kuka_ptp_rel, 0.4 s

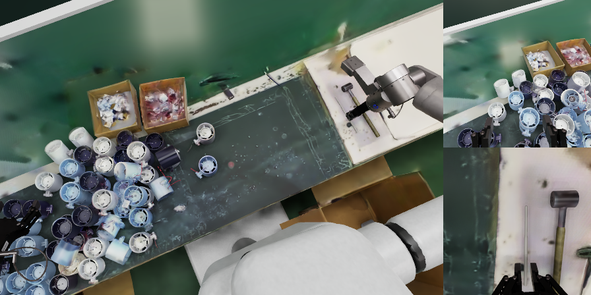R joints 34 93 -63 -104 100 56 -14, 287 -465 42, 6 1 -100, 5 -100 -1, 13. L joints 30 44 -59 -121 -20 55 -64, 365 444 285, 76 -29 -58, -38 -92 -4, 70. Camera 152 48 983, 21 -9 -97, -40 -91 0

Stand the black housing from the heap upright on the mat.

R: PTP_REL {A1 1.20, A2 1.79, A3 1.20, A4 -1.57, A5 1.78, A6 1.95, A7 -0.53}
R: GRIP(12.1)
